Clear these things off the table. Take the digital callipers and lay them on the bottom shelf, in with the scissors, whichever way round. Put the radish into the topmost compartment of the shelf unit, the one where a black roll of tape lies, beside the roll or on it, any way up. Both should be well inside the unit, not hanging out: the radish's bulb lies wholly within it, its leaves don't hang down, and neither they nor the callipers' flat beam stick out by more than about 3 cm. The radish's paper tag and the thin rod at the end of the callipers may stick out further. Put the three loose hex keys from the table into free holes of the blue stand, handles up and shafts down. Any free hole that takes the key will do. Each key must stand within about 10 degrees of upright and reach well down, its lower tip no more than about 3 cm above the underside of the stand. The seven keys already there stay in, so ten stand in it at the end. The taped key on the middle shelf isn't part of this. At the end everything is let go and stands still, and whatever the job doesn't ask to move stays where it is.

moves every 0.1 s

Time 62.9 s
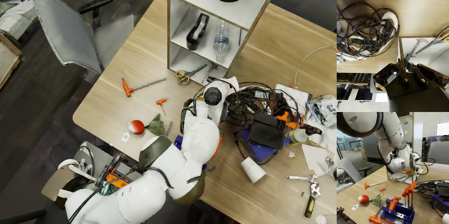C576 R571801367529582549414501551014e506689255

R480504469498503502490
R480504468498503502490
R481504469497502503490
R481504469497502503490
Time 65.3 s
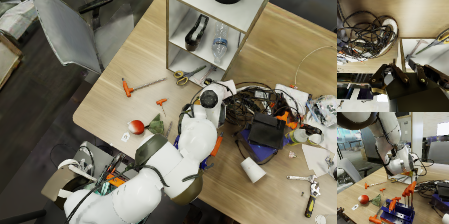C576 R568801363530583548415501552046e504686255

R497499496
R497499498
R498500500
hold
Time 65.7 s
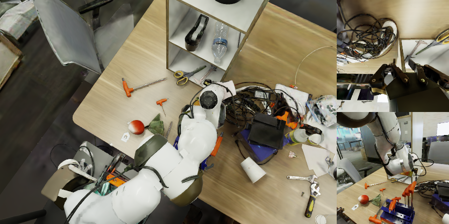C576 R568801362530583547415501553046e504685255

hold
hold
hold
hold
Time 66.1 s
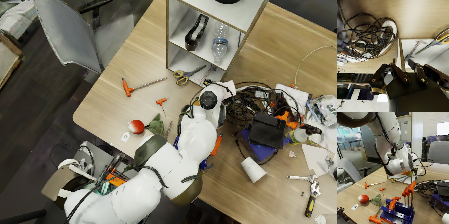C576 R568801362530583548415501552046e504685255

R498499496
R495497491
R491495485
R488493481
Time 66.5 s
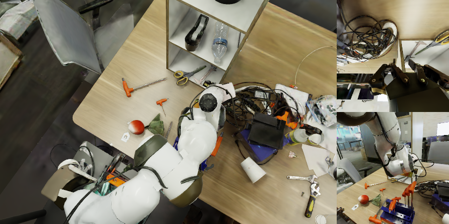C576 R567801360530582549415500552046e503683254

R481491475498500499500
R475490471496499499500
R459494472488496499500
R445498476480493498500
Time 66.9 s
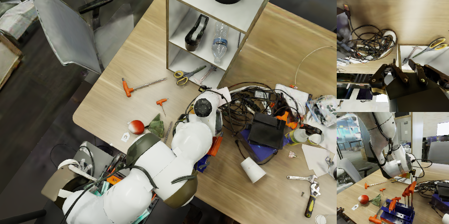C576 R560800353529584546413503550046e498677255

R429505482470490497500
R418510488462487495500
R412513495457484495500
R412515499455481494500
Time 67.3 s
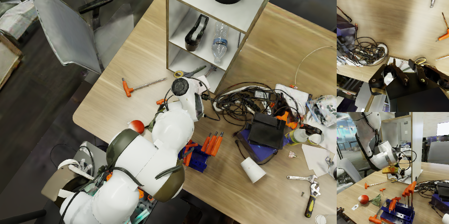C576 R536804350530594517409523535046e487670258

R415516501454481496488
R420517505454480497488
R424516508455480500492
R426517511455481504500
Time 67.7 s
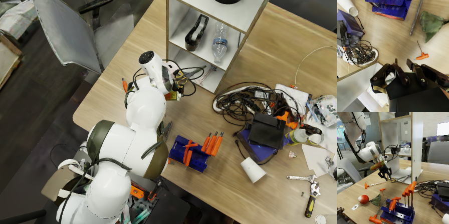C576 R511806348537591480408539503034e476672269

R431513509456482509500e471563554
R435507507456483514500e471570552
R447500503459485521500
R458495500462487526500
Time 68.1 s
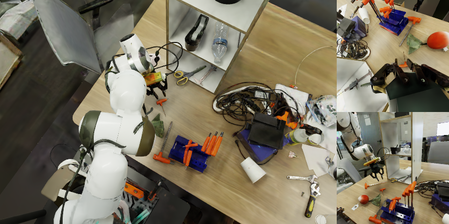C576 R494804347538578450408528473034e467685281

R476514500470492525500
R490535500478495522500
R499552501486498517500
R502560500491500513500
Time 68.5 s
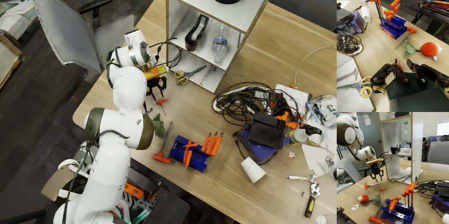C576 R492811347532572438407509463034e466700287

R502554501494501509500
R503544502495501507500
R500527504497501506500
R498515504497500506500
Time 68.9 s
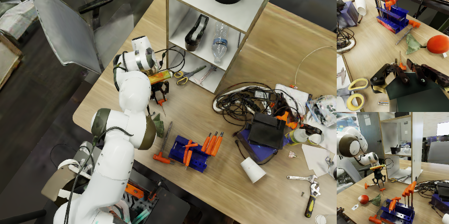C576 R495823346528571436407505464034e467712289

R495506503497499505500
R494502502497499505500
R494501501497499505500
R494502499496499505500
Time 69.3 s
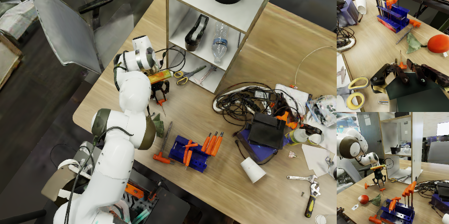C576 R495823347528571435407504463034e466714289

R494503500497500504500
R495503501499501503500
R496502502
R498500502
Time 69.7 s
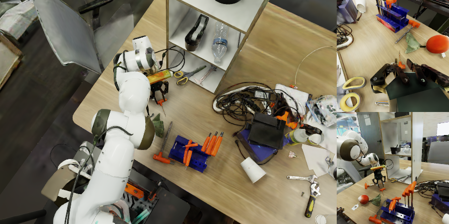C576 R493825347527570434407501463034e465717289

R499498501
R500498500
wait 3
R502503493
R505507488500499500500
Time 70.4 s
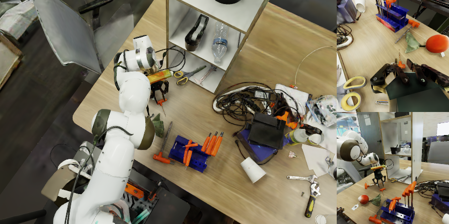C576 R493824347526570434407500464034e466717289

R506513484
R508517483501498500500
R507518488
R506517493502498499500
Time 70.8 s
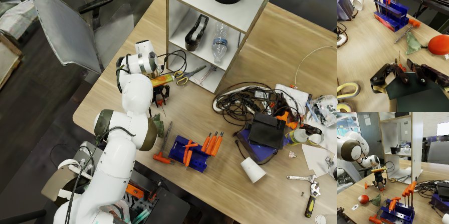C576 R494829343524570433407497464034e467717289

R505515497502498498500
R505515500502498498500
R505515502503498497500
R505515503503498497500
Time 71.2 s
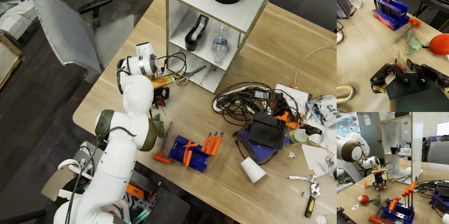C576 R494832341524570432407497464034e468718289

R506512503503498497500
R507509504503498497500
R507507505503498497500
R508506505503498497500
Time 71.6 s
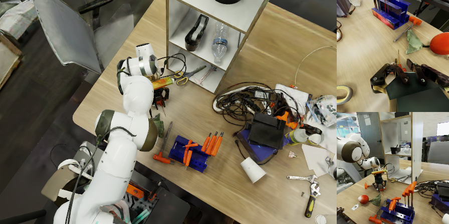C576 R493833341524570432407496464034e468719289

R508506505503498497466
R508506505503498497466
R506505503502498497469
R503505501502499498479
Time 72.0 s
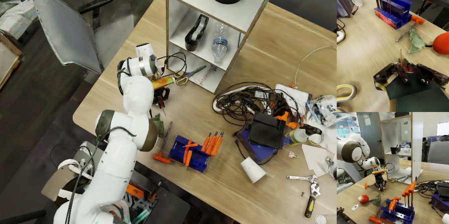C576 R495833342526570434407498462011e468719289

R500505500501500498488
R500505500501500499489
R500505500501500499489
R500505500501500499489
R500505500
R500505500
R500505500
R500505500
R500505500
R500505500
R500499500
R501492501
R501485501
R502478502
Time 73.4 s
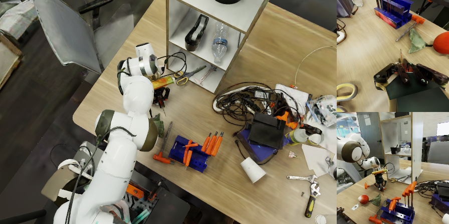C576 R495833343526571434407499462011e468718288

R503471501
R503465499
R503458497
R503452494
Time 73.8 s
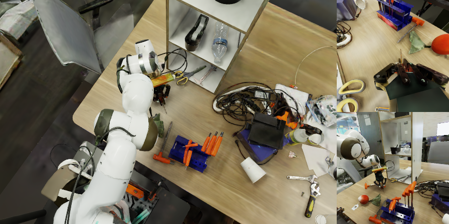C576 R497827345527572436408501462011e468714288

R503446486497500500490
R503441479496499501490
R502438463493498502490
R502436450492497504490
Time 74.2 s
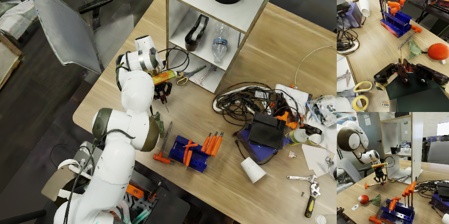C576 R499816343528571436408501461011e470702286

R503436431490496506490
R505435416489494507490
R510434406494494512490
R514434403499495517490
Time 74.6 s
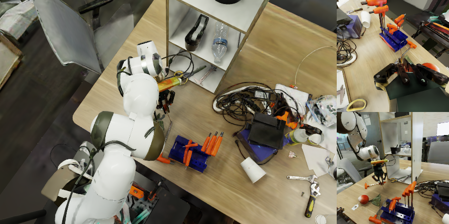C576 R503802325527568432410493458010e475683275

R521433404508497525490
R525431405514499530490
R530431408521501534490e483407391
R531433412526503536490
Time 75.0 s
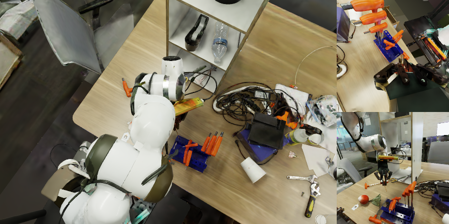C576 R514786301502581442415471457010e479659251

R530446415533504533490
R529458418538505530490
R526478420542507522490
R524492423544508516490
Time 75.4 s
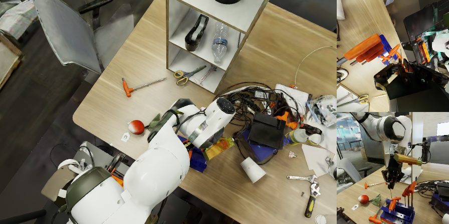C576 R527776277471593477420463452010e473645228

R520507429546510509490
R517516434546512505490
R517523442546514501490
R518526449546515500490
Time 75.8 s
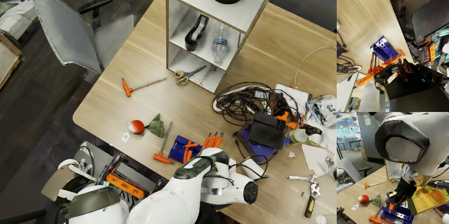C576 R534782254464590526414479453010e472643217

R519523479541513499490
R521522506537511498490
R516517540525505499490
R511511562516500499490
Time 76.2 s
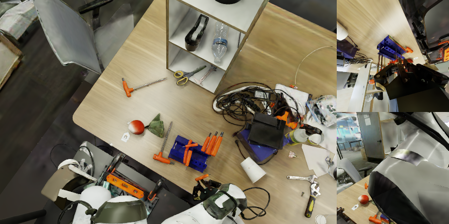C576 R538790250471577557408493462010e481647212

R507512564510496499490
R505516558506496498490
R504518542505496497490
R504519529505498498490
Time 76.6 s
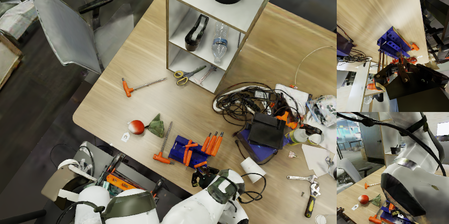C576 R537796263469576558408493461010e487650215

R505511519505498498490
R507504515505498498490
R508497514505498497490
R508494514505498497490
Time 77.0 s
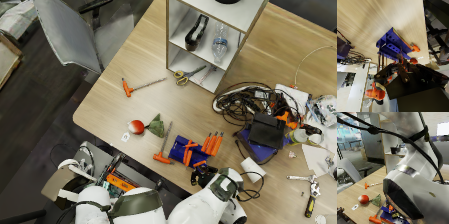C576 R537800264469575558408493461010e491652216

R508493514505498497490
R507493514505498497490
R505494512504498498490
R502496509503499499490
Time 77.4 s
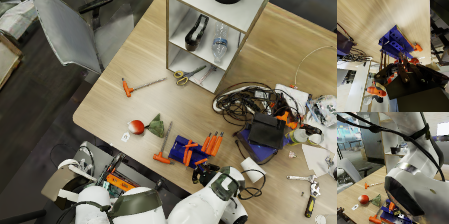C576 R539799266471575560409496459010e491652216

R500497505
R499499502
hold
hold
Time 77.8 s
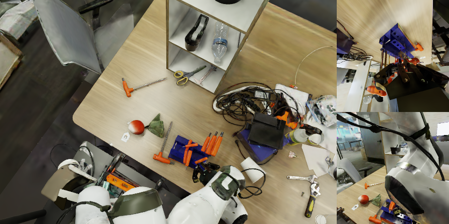C576 R539799267471574560409497459010e491652216

R499498499
R499498499
R500498499
hold
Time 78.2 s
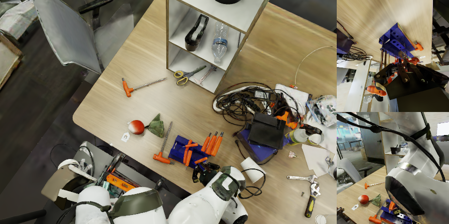C576 R539798267470574561409497459010e491653216

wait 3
R498502501
R498504503
R498505503
R498506502
R498506502
R499506502
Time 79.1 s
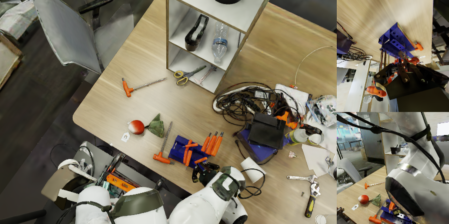C576 R538799267470573561409496459010e491653216

R499506502
R500506502
R500506502
R500507502
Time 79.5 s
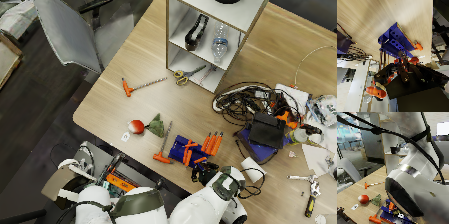C576 R538799268470573561409496459010e492653216

R500507502
R501508502
R501508501e506504496
R502508501e506504495
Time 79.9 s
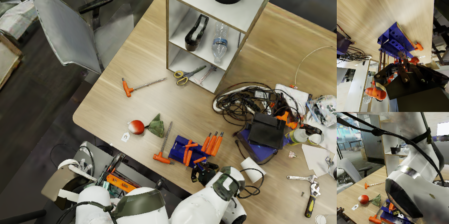C576 R537800268469572562409496459010e492654216

R502507500
R503508498
R503507498
R503507498498499498490
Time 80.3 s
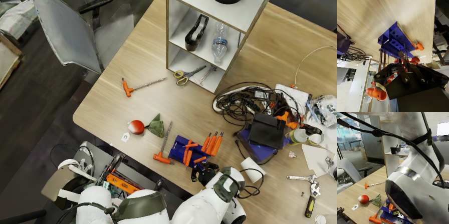C576 R537801268470572562409497460010e493654215

R502506499
R501504499
R500503498
R500503498
